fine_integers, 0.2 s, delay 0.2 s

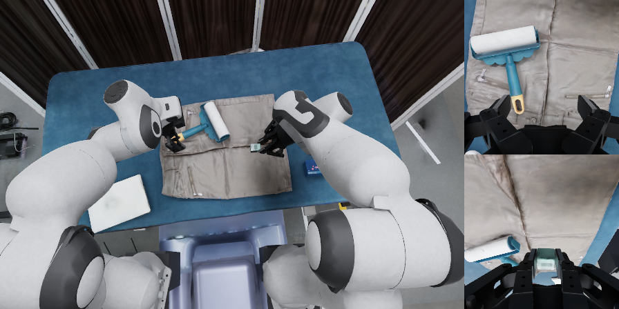R 392 -176 153, -3 57 -82, -100 -2 2, 23. L 434 103 177, 3 -32 -95, -98 -19 3, 85. Camera 39 -47 1116, 32 -2 -95, -5 -100 1
39222,-17578,15252,-18934,18778,6127,2339,43399,10312,17656,22332,-18431,3373,8489

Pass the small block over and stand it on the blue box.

36487,-31042,13107,-19105,18381,6036,10,49809,21267,13675,26812,-14656,376,8497
